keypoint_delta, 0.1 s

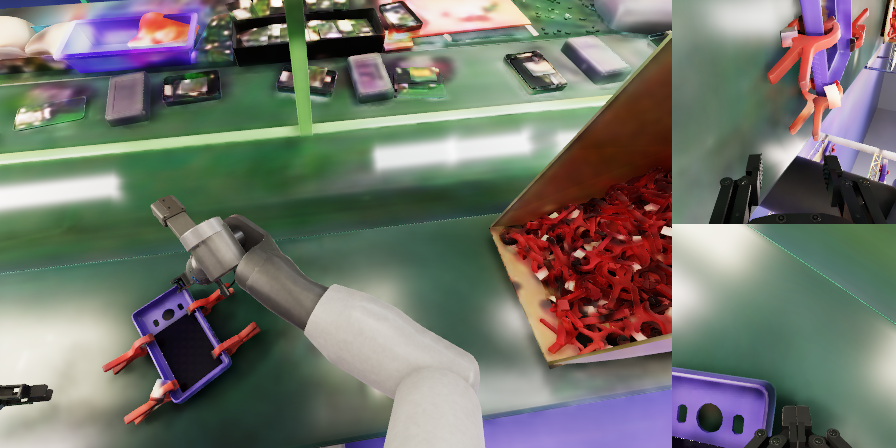R -288 635 255, -47 86 19, 68 22 70, 0. L -486 613 46, 87 47 13, 46 -88 7, 44. Camera 688, 0 86 52, 100 0 0

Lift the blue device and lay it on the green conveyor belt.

R488516491503501497503501498 L500500500498504500502496500
